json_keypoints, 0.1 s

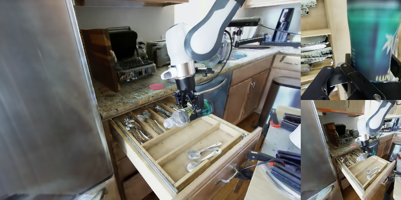R 387 150 -7, -27 -2 -96, -92 31 25, 62. Camera 152 650 340, 61 -65 -46, -74 -67 -4
{"arm": {"points": [419.1, 152.5, 108.2, 424.6, 137.4, -17.7, 348.9, 162.6, 3.0]}}

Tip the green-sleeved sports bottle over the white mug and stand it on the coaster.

{"arm": {"points": [417.3, 115.8, 136.6, 416.5, 99.4, 15.8, 378.8, 119.0, 21.0]}}
